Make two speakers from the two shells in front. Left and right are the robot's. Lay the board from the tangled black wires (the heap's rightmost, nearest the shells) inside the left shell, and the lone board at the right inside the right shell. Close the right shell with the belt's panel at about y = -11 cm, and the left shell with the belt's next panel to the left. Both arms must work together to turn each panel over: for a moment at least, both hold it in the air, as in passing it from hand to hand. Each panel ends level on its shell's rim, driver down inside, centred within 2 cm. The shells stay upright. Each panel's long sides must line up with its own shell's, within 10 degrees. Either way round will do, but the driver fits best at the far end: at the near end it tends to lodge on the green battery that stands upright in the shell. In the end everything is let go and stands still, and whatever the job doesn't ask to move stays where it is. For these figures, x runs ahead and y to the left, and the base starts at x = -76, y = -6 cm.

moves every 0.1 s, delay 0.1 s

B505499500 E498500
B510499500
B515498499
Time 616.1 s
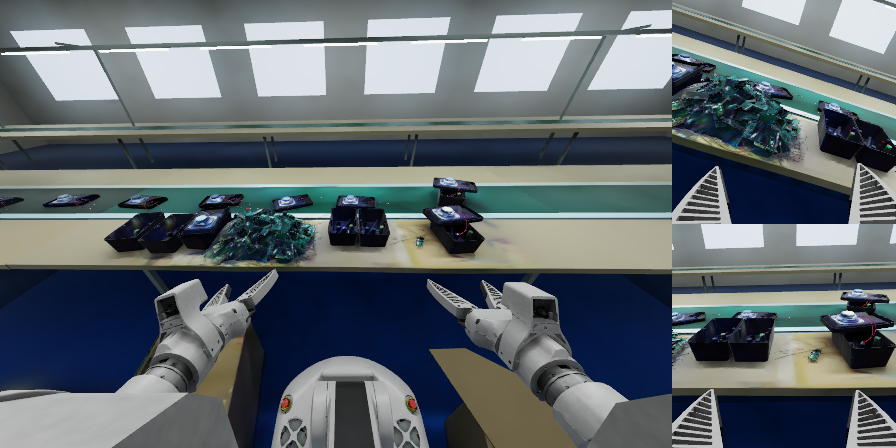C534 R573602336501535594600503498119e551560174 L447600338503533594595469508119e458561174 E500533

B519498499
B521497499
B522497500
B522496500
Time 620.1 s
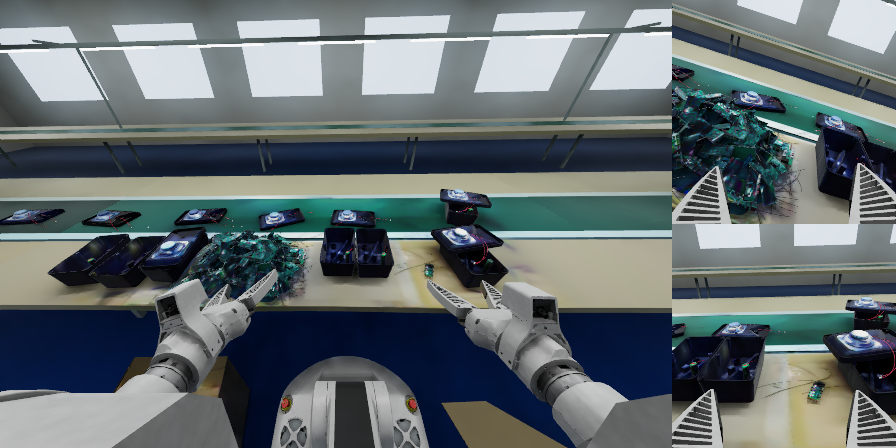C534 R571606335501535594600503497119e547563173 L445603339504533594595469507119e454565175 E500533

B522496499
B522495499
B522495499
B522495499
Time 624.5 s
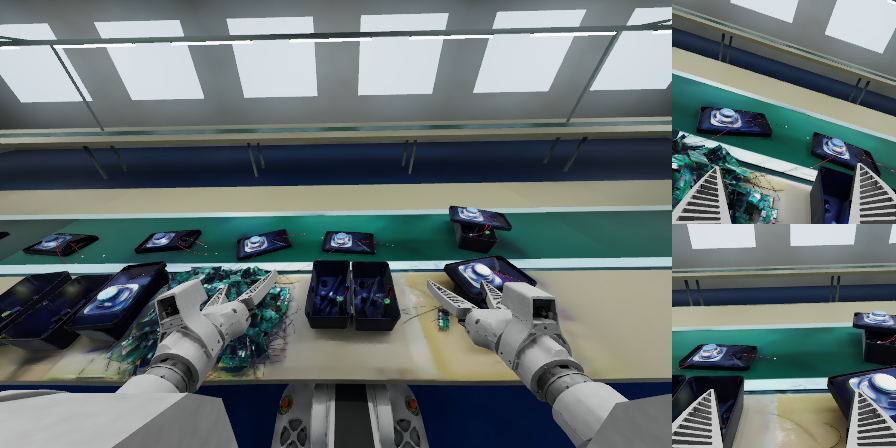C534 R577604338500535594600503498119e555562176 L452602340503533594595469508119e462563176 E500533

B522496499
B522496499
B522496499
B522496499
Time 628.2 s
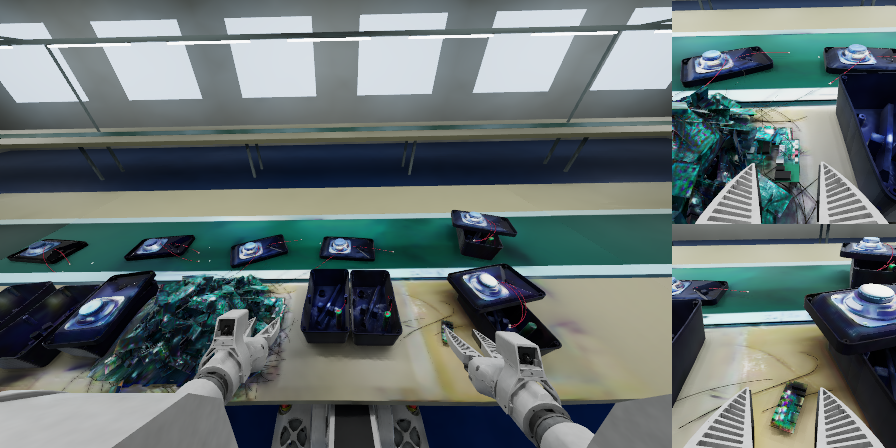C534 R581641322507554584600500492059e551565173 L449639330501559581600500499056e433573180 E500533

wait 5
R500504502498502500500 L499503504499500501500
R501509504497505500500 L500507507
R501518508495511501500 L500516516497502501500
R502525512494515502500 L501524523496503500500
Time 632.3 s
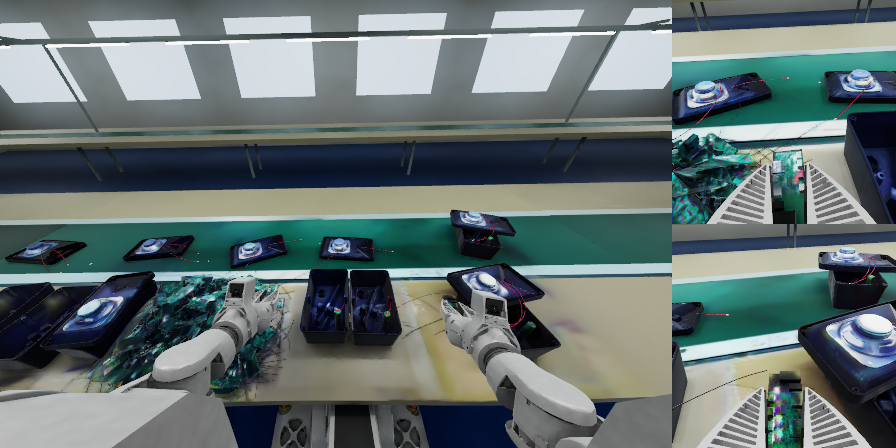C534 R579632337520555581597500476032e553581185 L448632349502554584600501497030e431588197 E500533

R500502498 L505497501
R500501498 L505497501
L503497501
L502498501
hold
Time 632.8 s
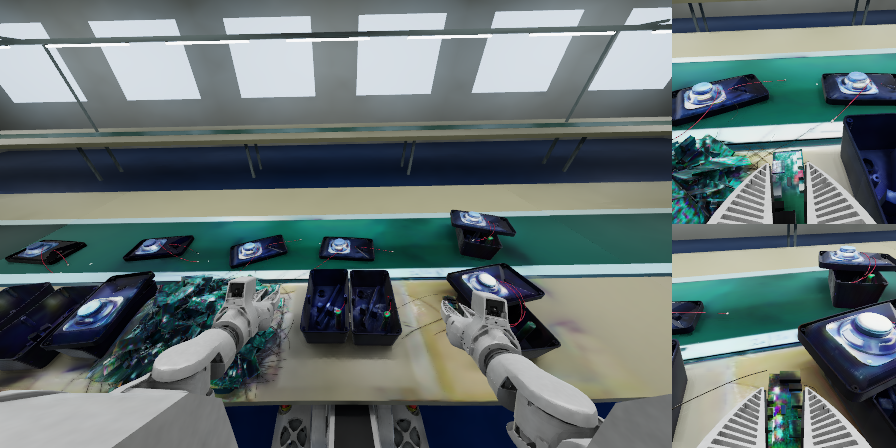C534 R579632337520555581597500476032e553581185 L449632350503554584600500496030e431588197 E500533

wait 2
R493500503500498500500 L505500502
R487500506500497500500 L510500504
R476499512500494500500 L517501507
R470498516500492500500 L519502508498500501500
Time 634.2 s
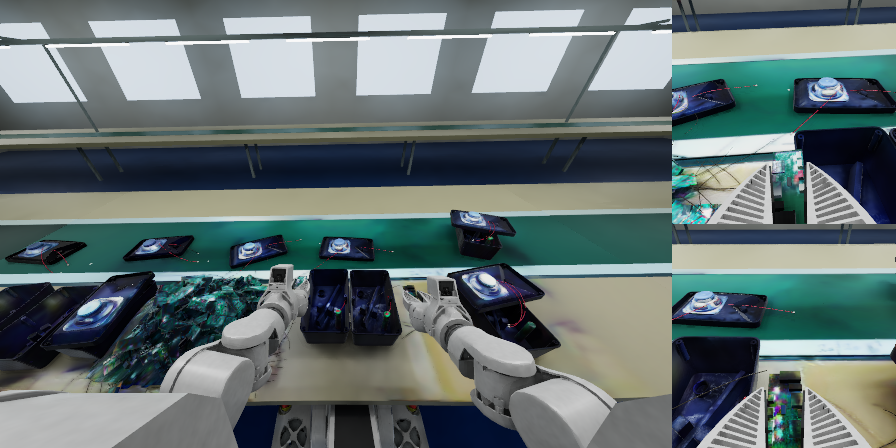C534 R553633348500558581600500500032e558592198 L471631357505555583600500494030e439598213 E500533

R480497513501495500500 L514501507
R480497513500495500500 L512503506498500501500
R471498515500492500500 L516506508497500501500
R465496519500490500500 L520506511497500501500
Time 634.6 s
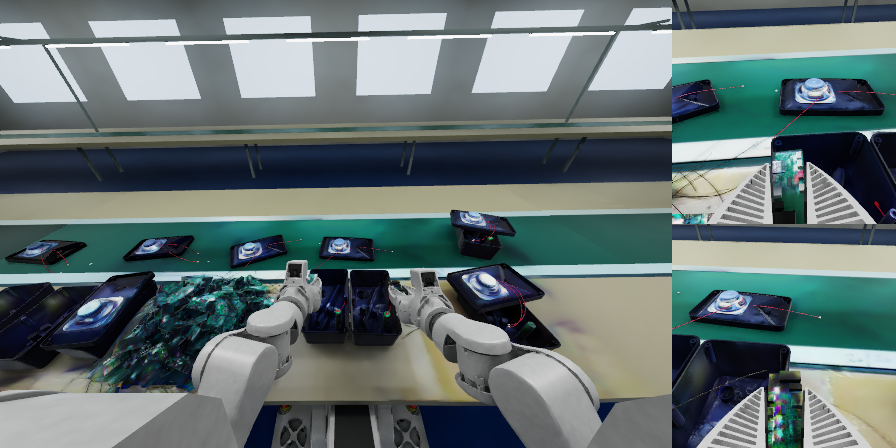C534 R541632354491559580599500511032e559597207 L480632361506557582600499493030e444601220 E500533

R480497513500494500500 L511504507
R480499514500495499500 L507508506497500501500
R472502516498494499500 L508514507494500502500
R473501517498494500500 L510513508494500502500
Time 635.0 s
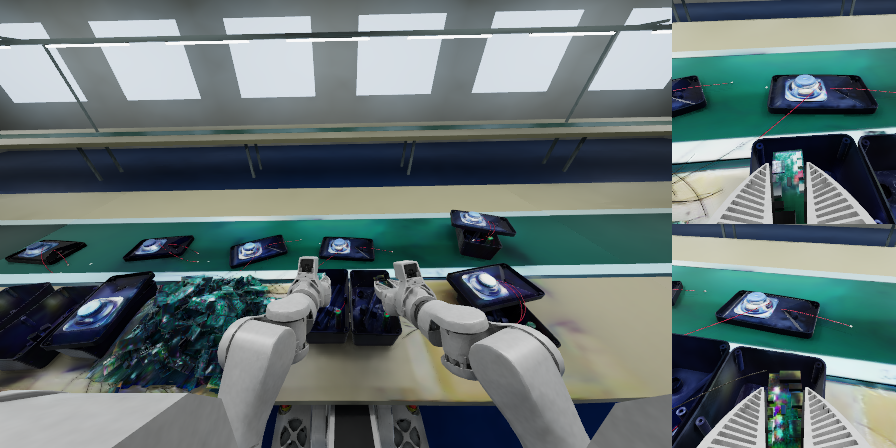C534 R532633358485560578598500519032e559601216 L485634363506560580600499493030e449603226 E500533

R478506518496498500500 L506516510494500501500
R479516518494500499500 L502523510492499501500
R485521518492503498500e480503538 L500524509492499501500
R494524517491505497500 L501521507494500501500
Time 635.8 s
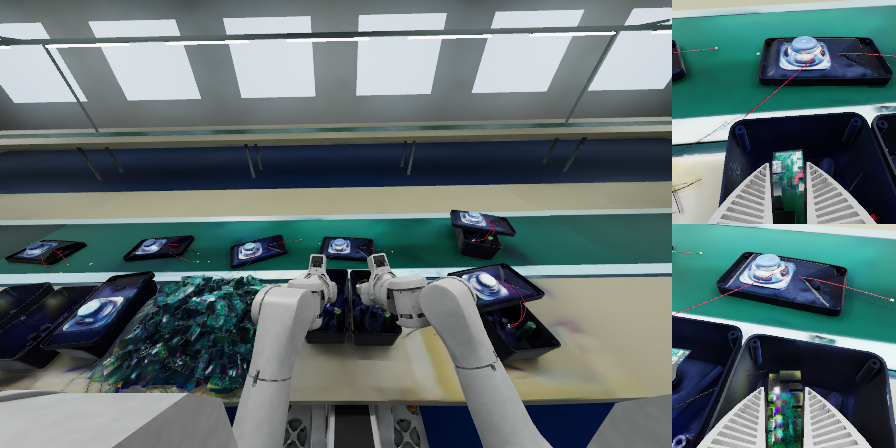C534 R523648367488573567598500518032e553604239 L487648369504571570600500493030e455605240 E500533

R500510506 L500511503
R501507506500500499500 L500508502
R501502505500500499514e507501507 L500504501499500501514e494501505
R501499504500501499510e507501506 L500502500499500501510e495500505
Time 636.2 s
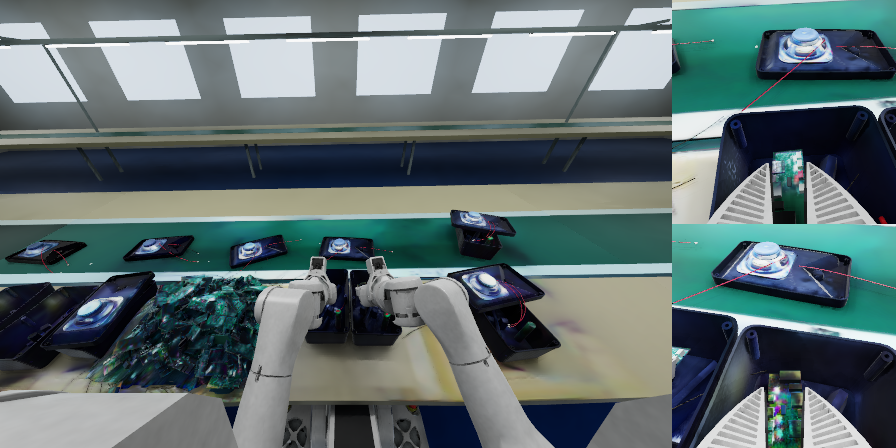C534 R522652368488574566598500518034e554604240 L488651370505572570600500493032e454605241 E500533

R501498504501501500506 L496502500499500502506
R500498504 L497503498
R499498503 L497503498
R498499502 L498502499
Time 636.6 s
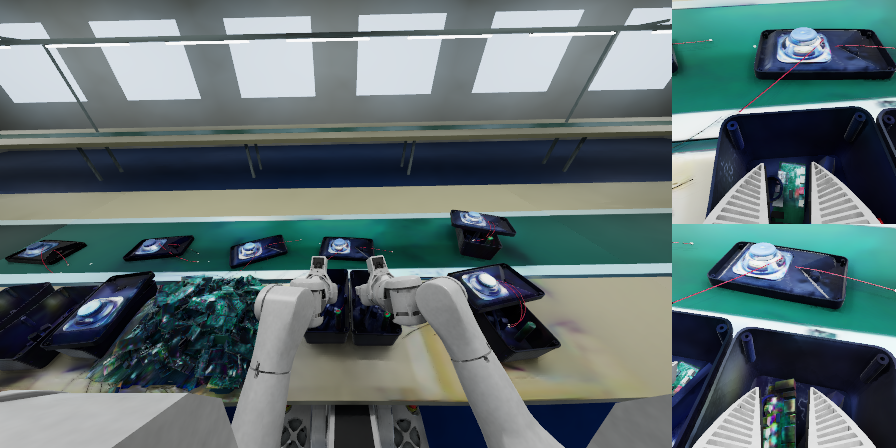C534 R523652369489574566599500517042e556605242 L488652370505572569600500493040e453605242 E500533

R499485499503499500500 L498486497503499500500
R500470496505499501500 L498470494506499500500
R503460496509496502500 L500457500510500499500
R506456498511494502500 L500451507512501499500
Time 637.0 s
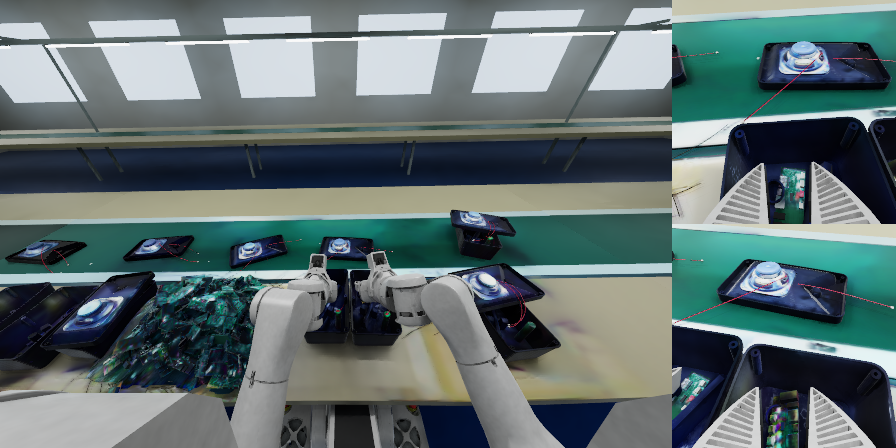C534 R522642368485569571598501520042e560605240 L488642369505567574600500493040e453605240 E500533

R514462504511495502512 L501464521509503500540
R518469507510497502512e548497493 L504479531504504500540
R519476507509498501507e546495493 L504487534501503500525
R523477508507499502500 L507490535500504500506
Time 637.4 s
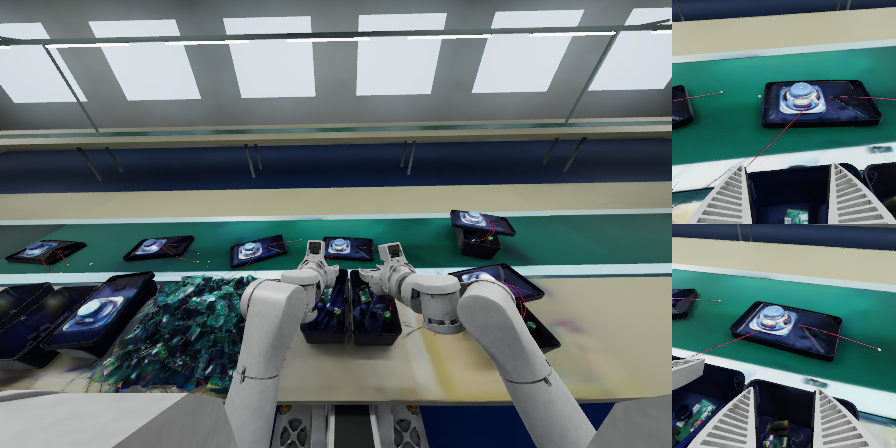C534 R526629370479559578597501525052e572604236 L488633377507561579600501491077e450605245 E500533

R523478508505499504500 L508494537499504499500e494495544
R522478508504499504500 L508495539498504499500
R514485505502499502500 L504495528
R511482504501498504500e518495506 L508496527499501500500
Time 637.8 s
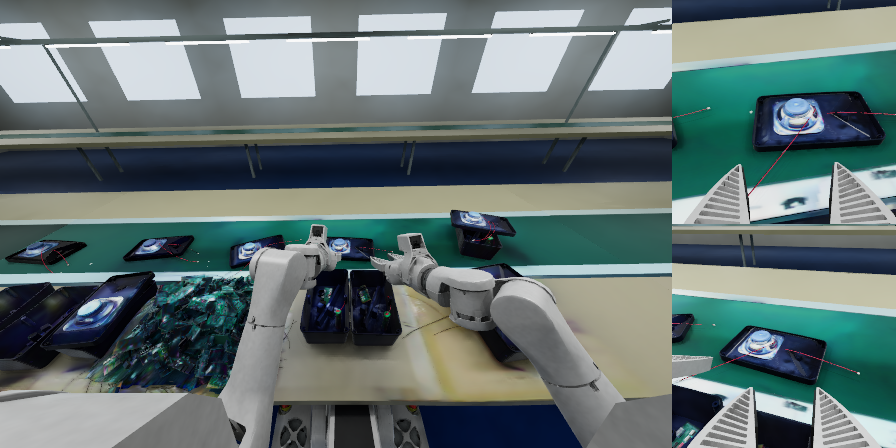C534 R536620374476552582596503526052e583602236 L490631392510563577599501486081e450602262 E500533

R512476505501496507500e522494510 L512500531498501500500
R517470509501496507500 L513499537
R511481506500497504500 L510497527499501499500
R509479505499496505500e519493515 L512497526499499499500
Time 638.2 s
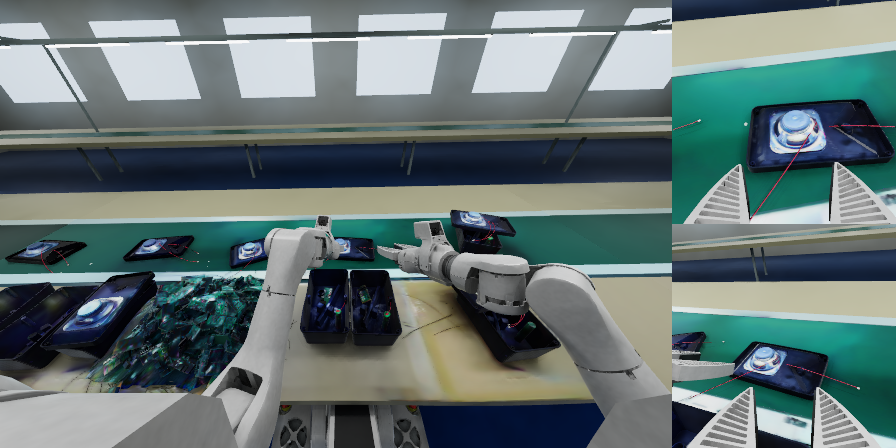C534 R540610377467548581594512531052e590600240 L493632403510565575599501485081e452598274 E500533

R509471505499494508500e526489520 L515500531498498500500
R514466509499494509500 L516500535498497500500e511480536
R508480505499496505500 L510497524e502486525
R507483505499496504500e523486512 L506496516
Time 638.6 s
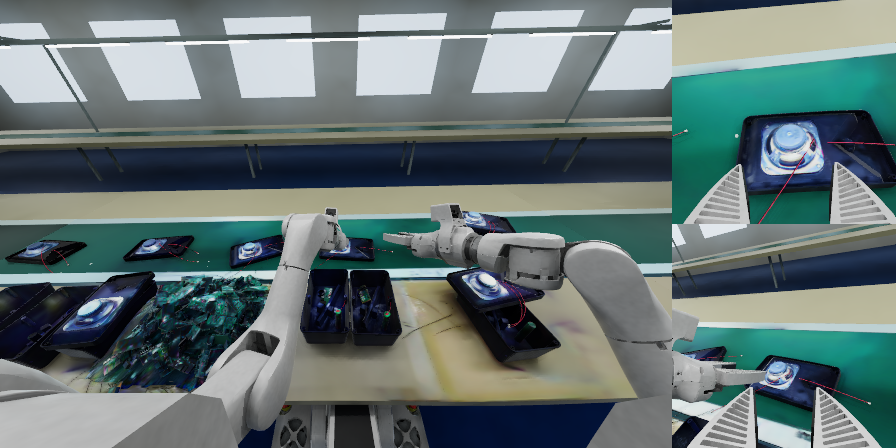C534 R543600378457546578590522537052e596597246 L498634412508568573599501488081e455594283 E500533

R506480503499495505500e529482510 L504498511500500500500
R512478507500497505500 L506499509499500499500
R508483505499497504500 L506498508
R506486504499498503500e518486506 L505498507500499499500
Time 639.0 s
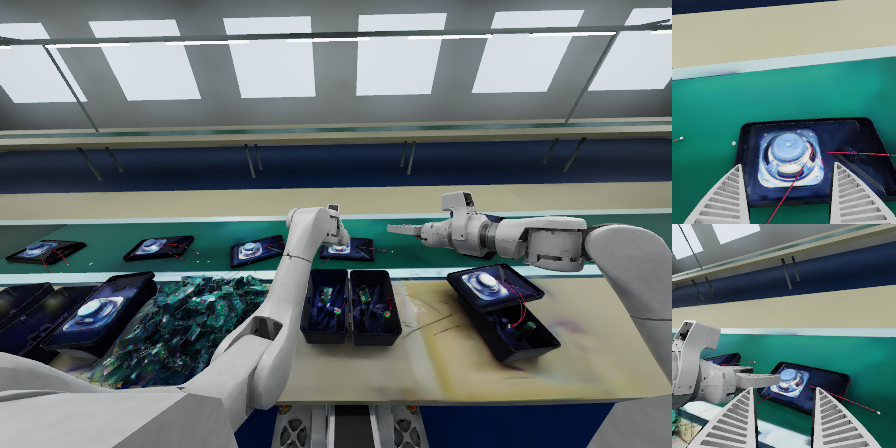C534 R545593379449543574586530542052e604592249 L499634416508569572599501488081e456591287 E500533

R505489503500498502500e520485502 L504498505
R506491504500499502500 L503498503e492496506
R504494502 L501498502e489497506
R503493502500499502500 L498498503
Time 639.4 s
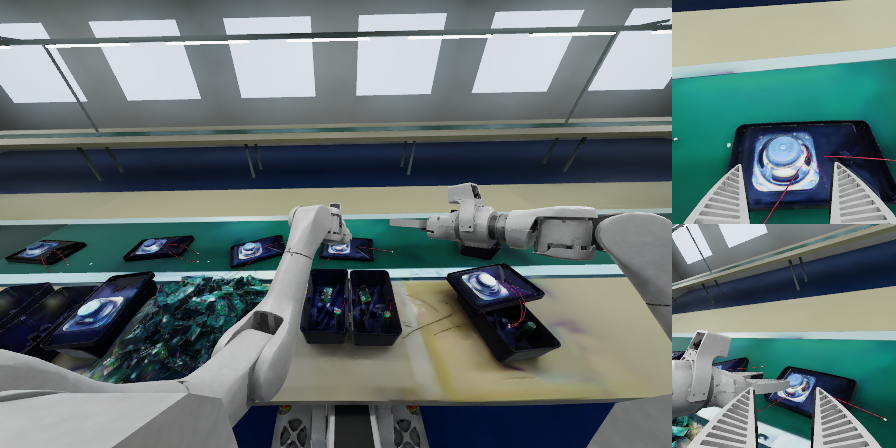C534 R546589380445542572583533544052e609588251 L500634417508569572599500489081e455590289 E500533

R504493501e512490500 L500498502
R504494502500499501500e513488499 L503498501
R504495502
R503498501 Le492498504
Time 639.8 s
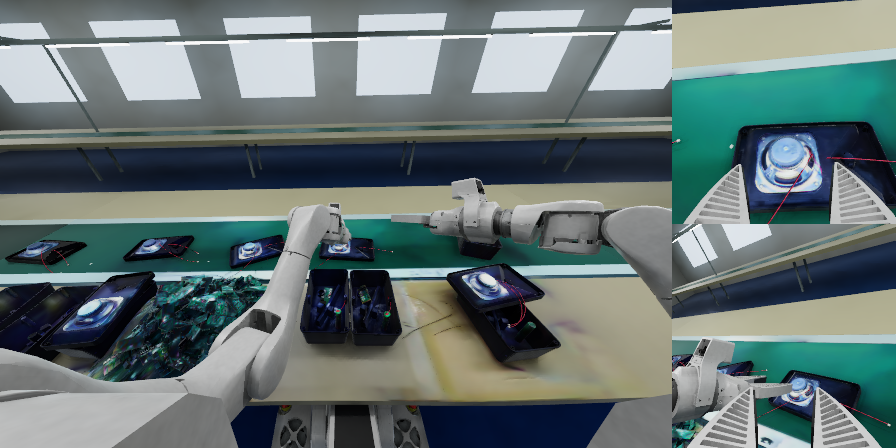C534 R547587381443541571582535546052e612585252 L500634418508568572599500489081e454590290 E500533

R501498500 Le493498504
L496500501
hold
hold
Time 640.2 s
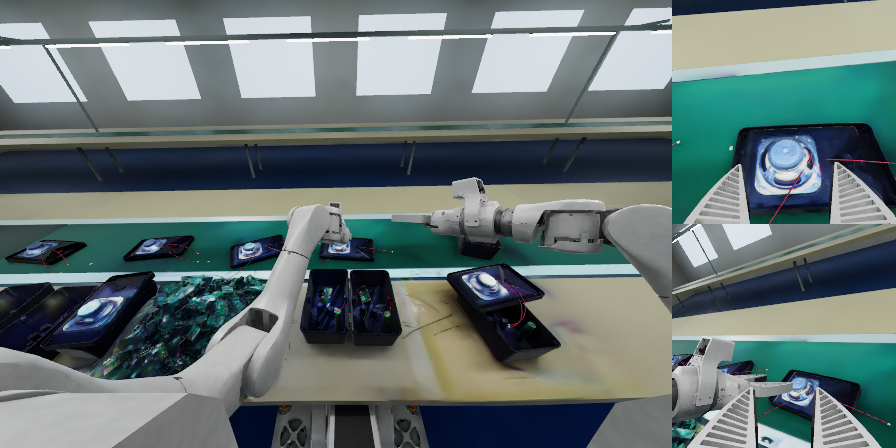C534 R547586380443541571582535546052e613585252 L500633418508568573599501489081e453589290 E500533

hold
hold
hold
hold
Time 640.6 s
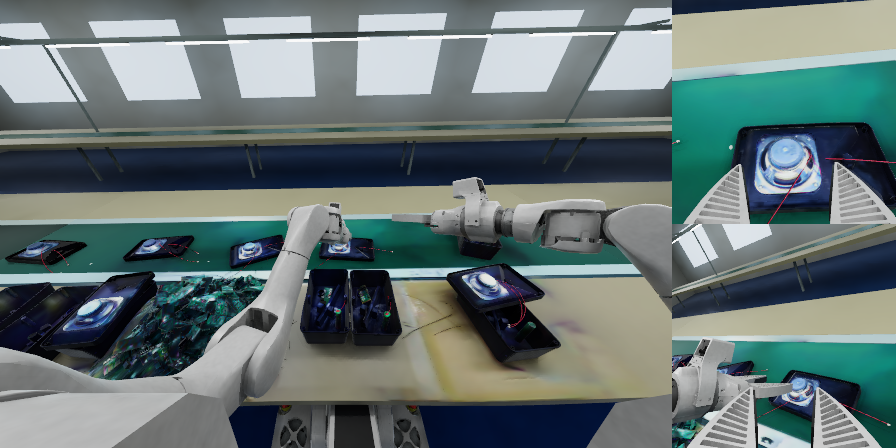C534 R547586381443541571582535546052e613585252 L500634418508568572599500489081e452589291 E500533

hold
L501504505500500500493
L501509509500500500493
L502517517500499500500
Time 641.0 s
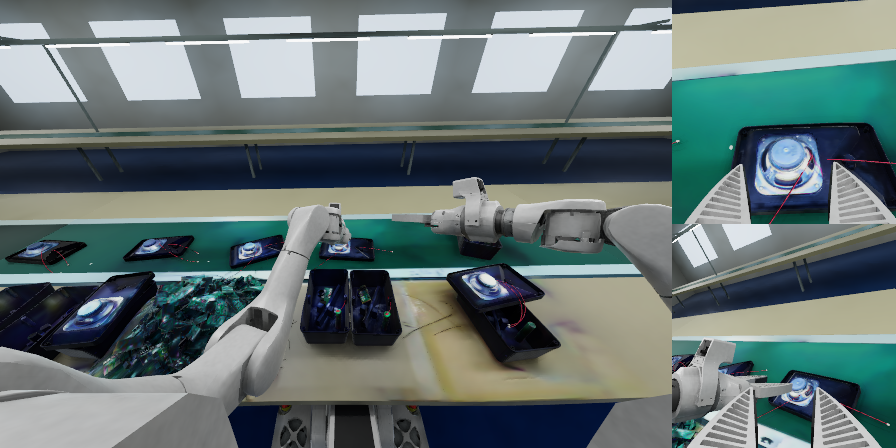C534 R547586381443541571582535546052e613585252 L500635419507569572599500489076e452589291 E500533

L502522523
L500517520e496486517
L499513518e496486516
L498513517
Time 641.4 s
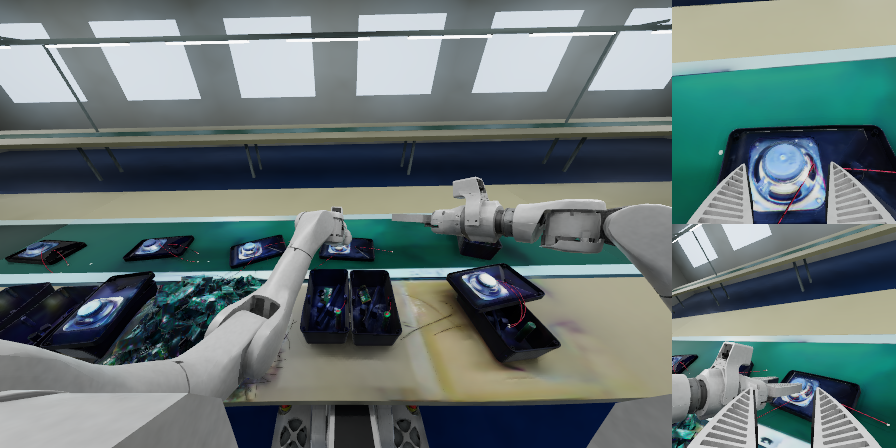C534 R547586381443541571582535545052e613585252 L501642426507569572600500490073e451585296 E500533

L500513515500499500500
L500507510
L501504508
L502505508
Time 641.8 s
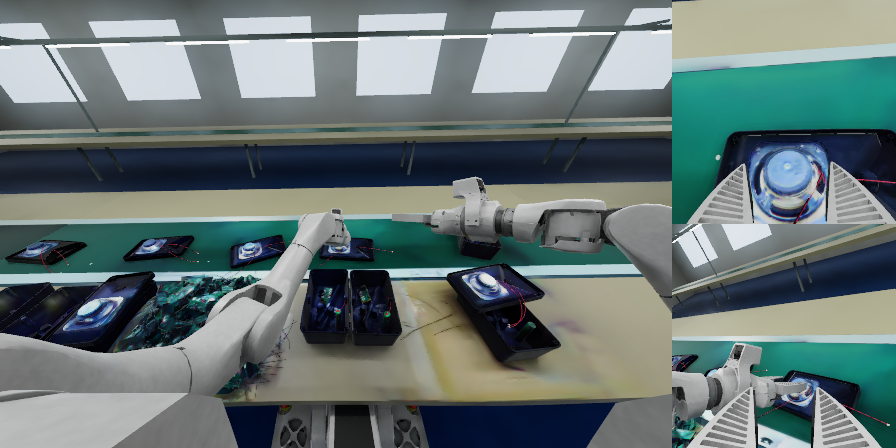C534 R547586381443541571582535545052e613585252 L501647431506569572600500491073e451581300 E500533

L501505508
L501504507
L501503505
L501503505
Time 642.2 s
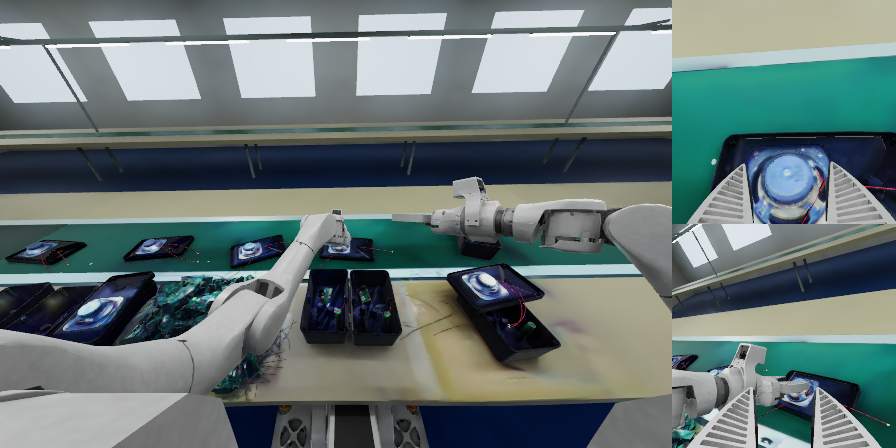C534 R547586381443541571582535545052e613585252 L501649433506569572600500491073e452579302 E500533

L501503505
L501503505
L501502504e499492507
L501500503e498494505
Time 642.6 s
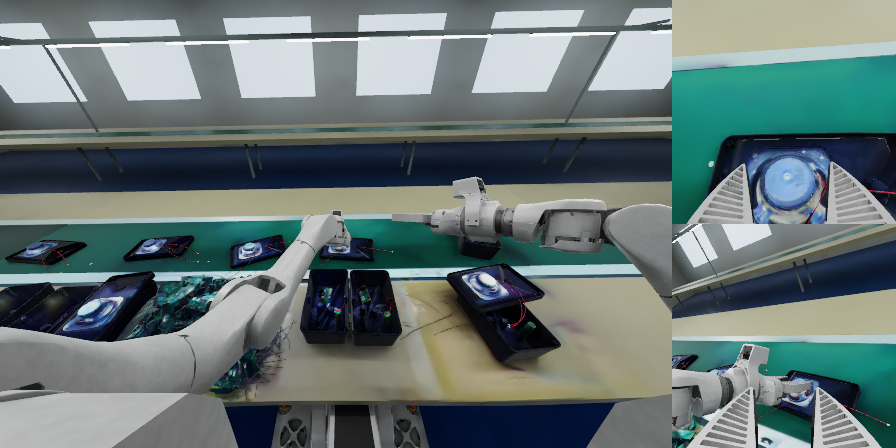C534 R547586381443541571582535545052e613585252 L502651434507569572600500491073e452578304 E500533

L497499503
L498500501
hold
hold
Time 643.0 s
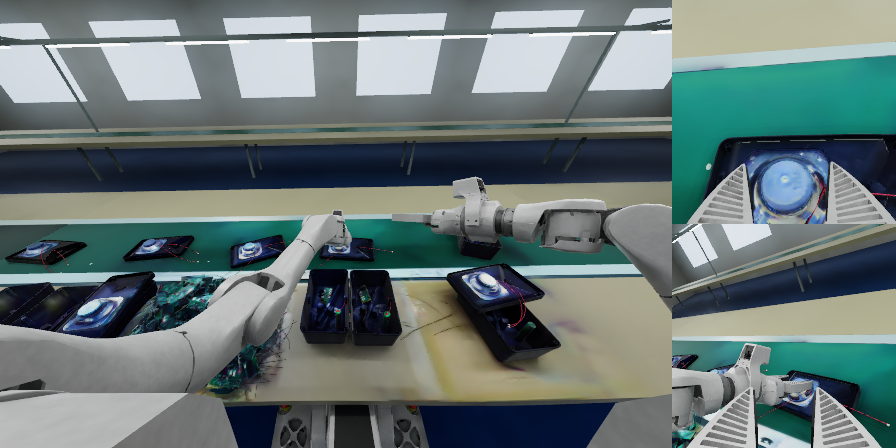C534 R547586381443541571582535545052e613585252 L502651435507569572600500491073e452576305 E500533

L499500500500500501460
L499500500500500501460
L499500500500500500460
L500500500500500500460
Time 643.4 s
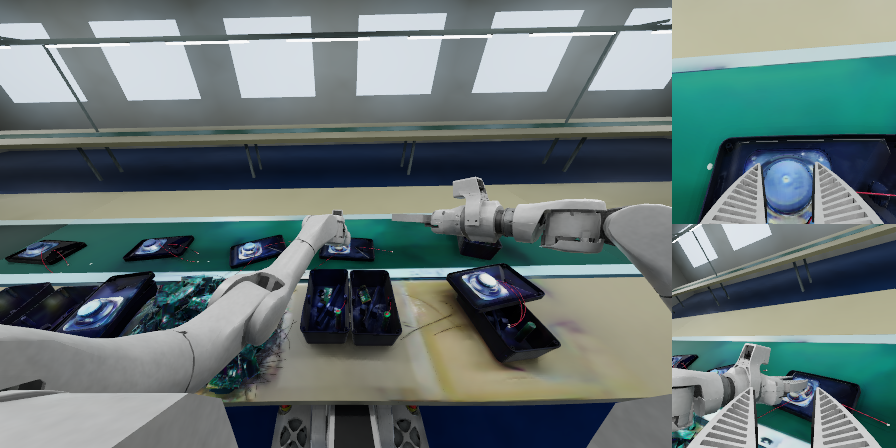C534 R547586381443541571582535545052e613585252 L502651435506569572600500491046e452576305 E500533

L500500500500500500460
L500500500500500500460
L500493500
L500487500
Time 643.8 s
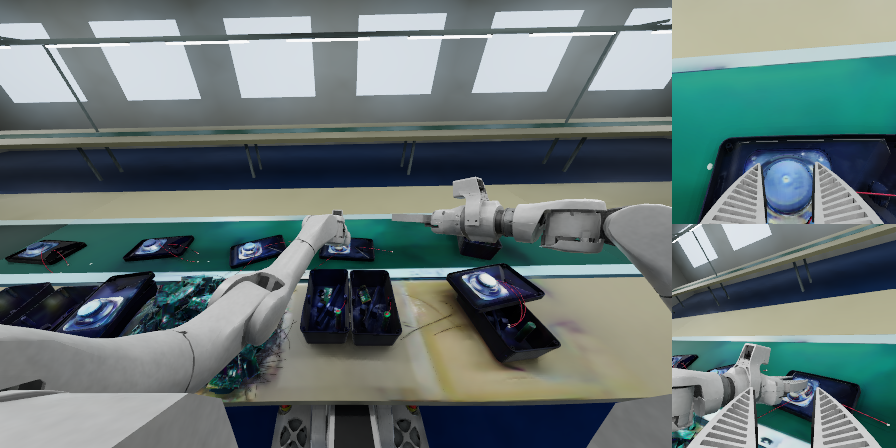C534 R547586381443541571582535545052e613585252 L502650435506569572600501491046e452576305 E500533

L500472500
L501462500
L503467500
L504475501
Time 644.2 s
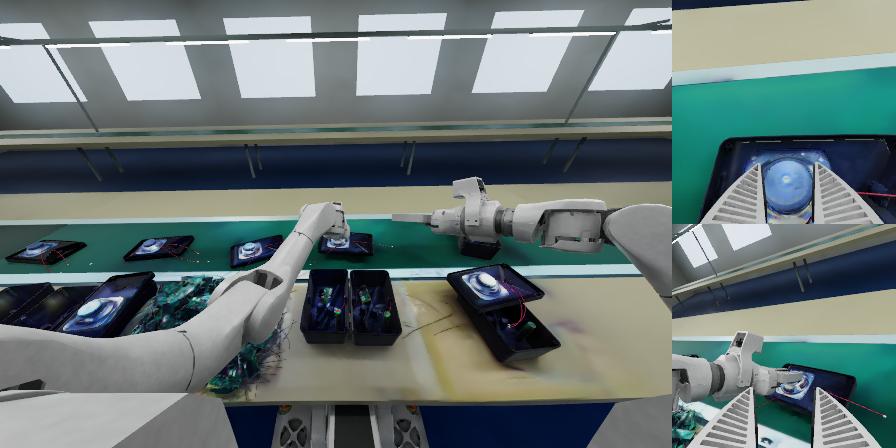C534 R547586381443541571582535545052e613585252 L501641435505569572600501491046e451576305 E500533

L503487501
L503493501
L503497500
L503497500
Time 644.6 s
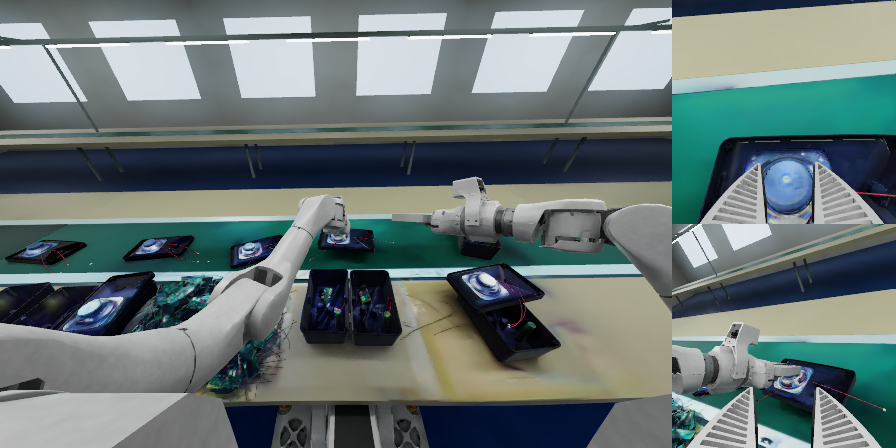C534 R547586381443541571582535545052e613585252 L501637435505569572600501491046e451576305 E500533

L502497500
L502497500
L501498500
hold
hold
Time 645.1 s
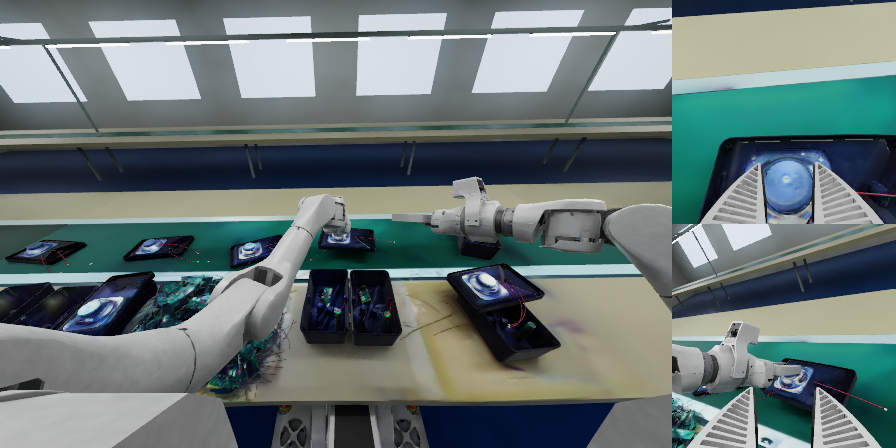C534 R547586381443541571582535545052e613585252 L502636435506569572600501491046e451576305 E500533

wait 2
R497499501 L497495498501499498490
R493497503 L493489496501499496490
R484493504 L485483490502497492490
R480489506 L479478487503496489490
R482488506e501495515 L482484487503497491460
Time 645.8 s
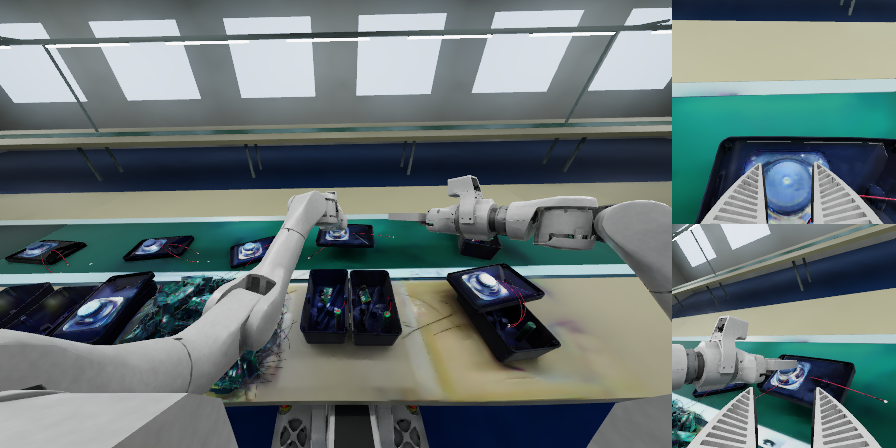C534 R543585382443541571582535545052e612584255 L498629434510566575599492494044e449580301 E500533

R478486508e500495519 L483486486503497490460
R472484510 L480483484503496487460
R477484509 L483489487502497490467
R477481510 L486495486502497490500e487515477
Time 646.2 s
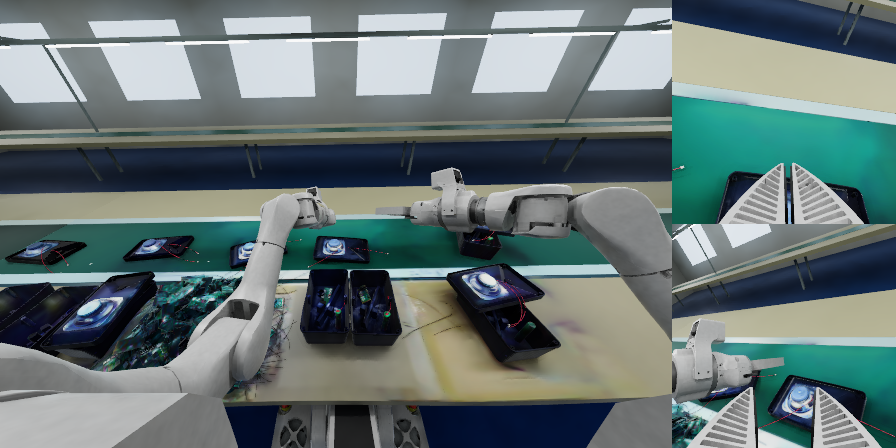C534 R533581385443541571582535545052e611583263 L489619429516559579597475499000e444589291 E500533

R471482510 L484492485504496487500e486517471
R500500500500500500500 L500500500500500500500
R500500500 L500500500500500500500
R496510499 L496495501
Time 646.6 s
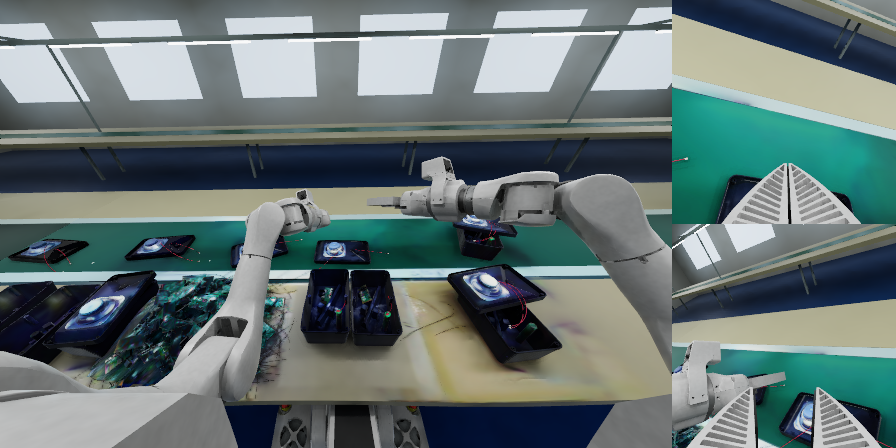C534 R529578386443541572582535545052e610583267 L488617427520556580594467500000e441592286 E500533

R493499500 L494500498
R499497501 L502503498
L501501499
L501501499
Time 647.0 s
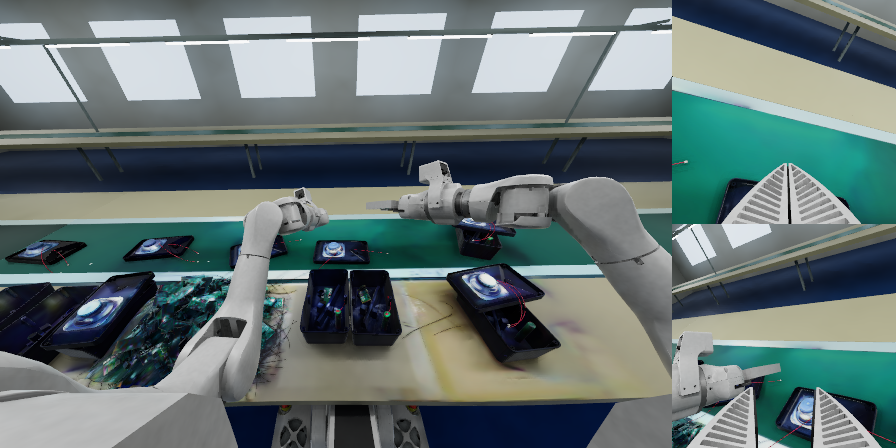C534 R528579386444542571582535545052e609583267 L486616427520555581594466501000e441592286 E500533

L501502499
L501502499
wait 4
L502503498499501502540
L503506495499501504540
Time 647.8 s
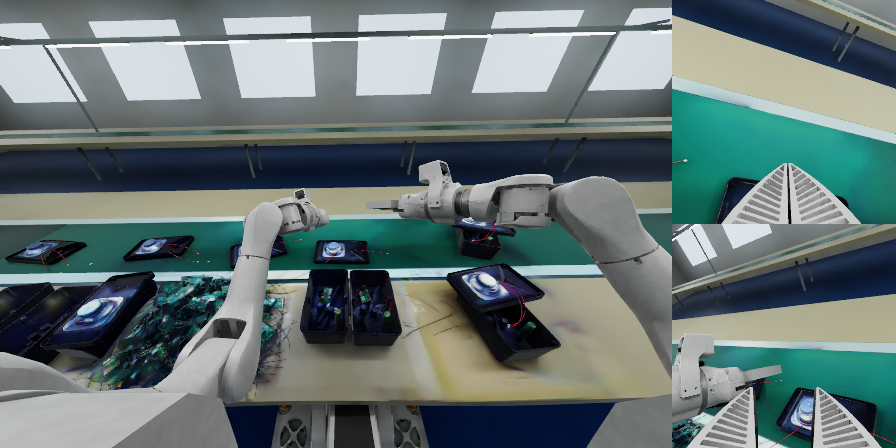C534 R528579386443542571582535545052e609583267 L487617426520555581594466500011e441592286 E500533

L505514488497503509540
L505522482496504513540
L505525480496505514538
L503523482496504513521e493498502
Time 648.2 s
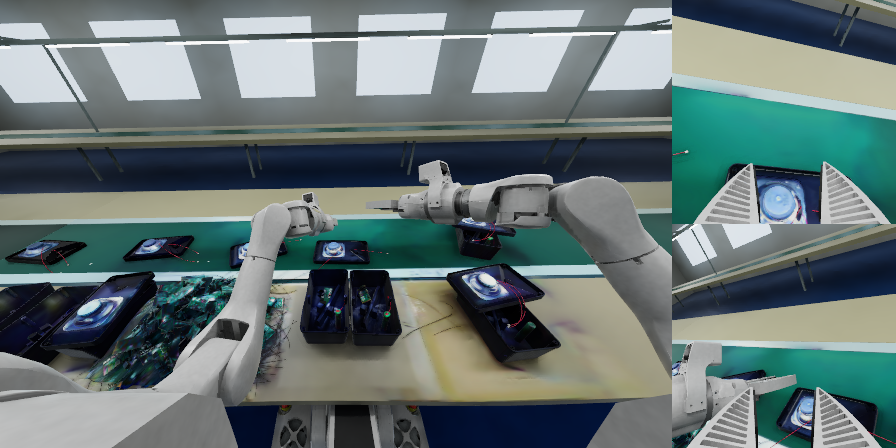C534 R528579386443542571582535545052e609583267 L491622421517560578597477497067e441592286 E500533

L500519485496503511506e493497504
L500514489497503509500
L501512490498502508500
L501511492498502506500
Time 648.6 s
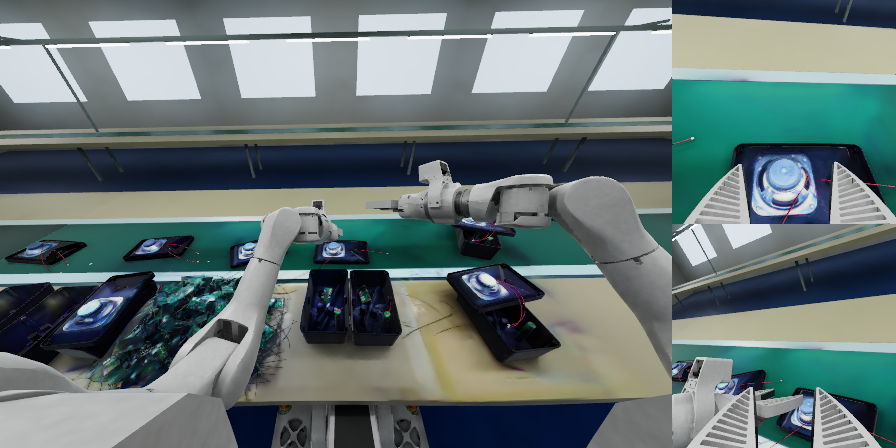C534 R528579386443542571582535545052e609583267 L493628416513565575599490492080e440591287 E500533

L498510494498501505500
L498509494498501505500
L498507495499501505500
L498506496499501504500
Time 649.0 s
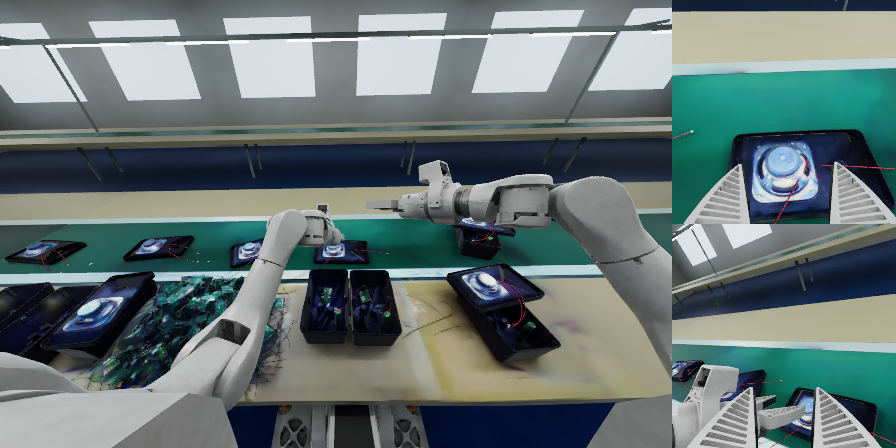C534 R528579386443542571582535545052e609583267 L494632413511567573599495490080e440591287 E500533

L497506496499500504500
L497506496499500505500
L498505497499500504500e496497504
L497504498e494497503
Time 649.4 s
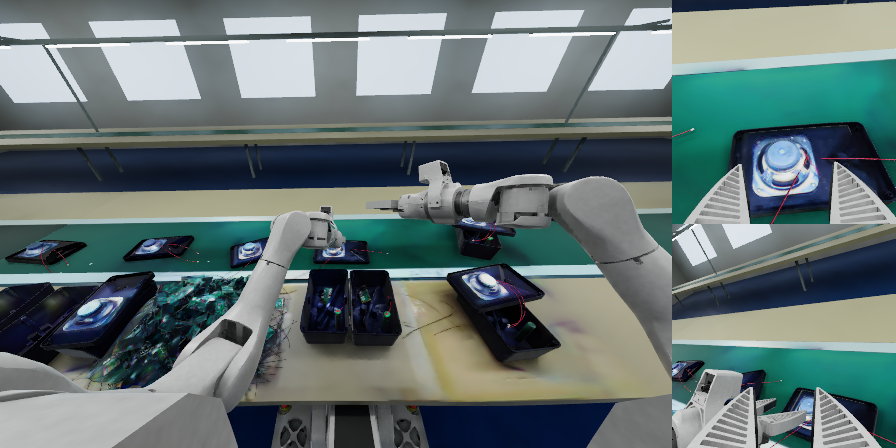C534 R528579386443542571582535545052e609583267 L494633411509568573599499489080e441591287 E500533

L495500502
L497500502
hold
hold
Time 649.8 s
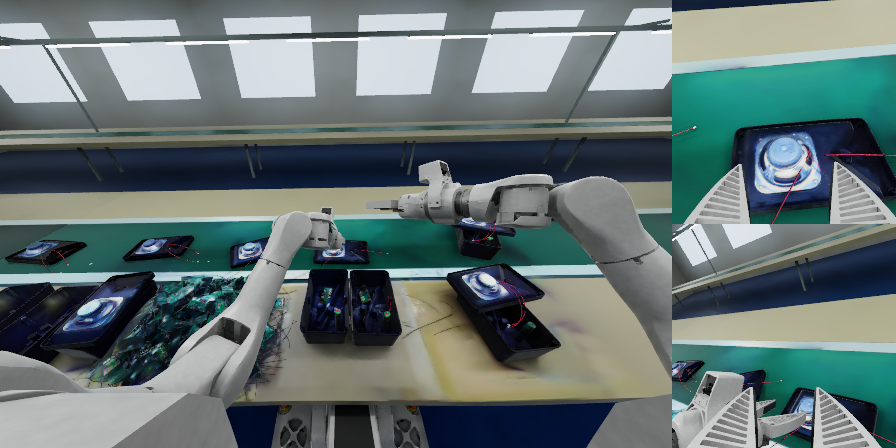C534 R528579386443542571582535545052e609583267 L494634411508569572599500489080e439590288 E500533

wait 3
L500505504500501500494
L500509509500502500494
L499517518500503500500
L497522525500503500500
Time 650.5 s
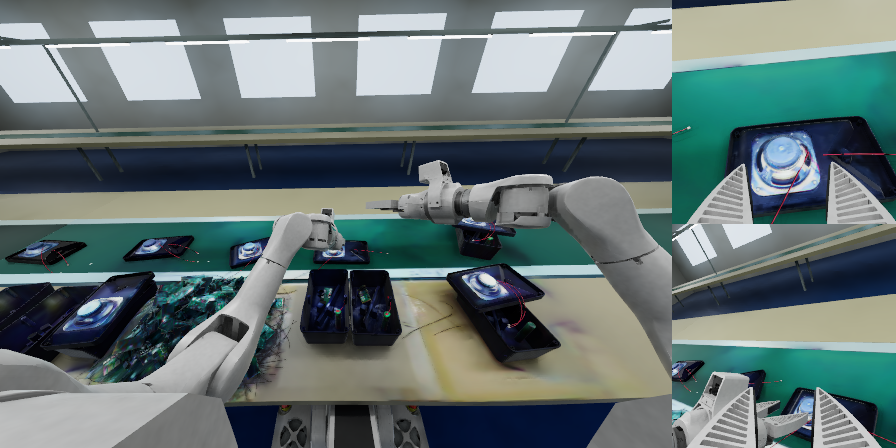C534 R528579386443542571582535545052e609583267 L495637413510569572599500487074e438589290 E500533

L495517522
L495513520501501501500
L499513518
L497512516501501501500
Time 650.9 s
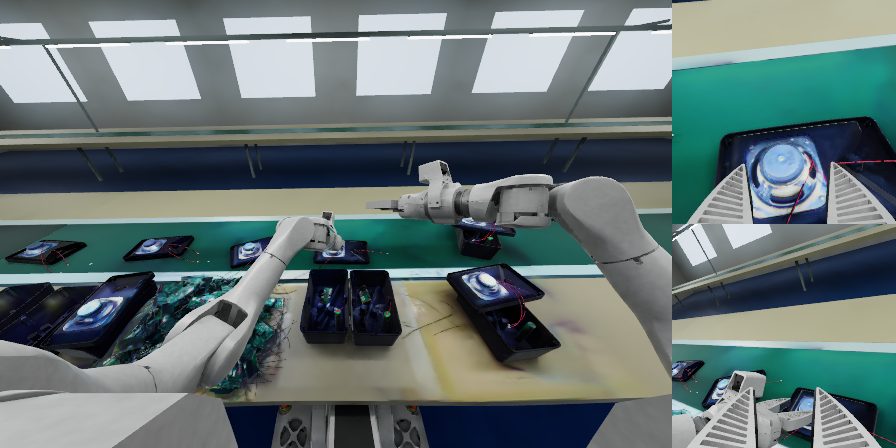C534 R528579386443542571582535545052e609583267 L495646422512569571599500484074e436584295 E500533

L498506510
L498505509
L500506509
L500505508
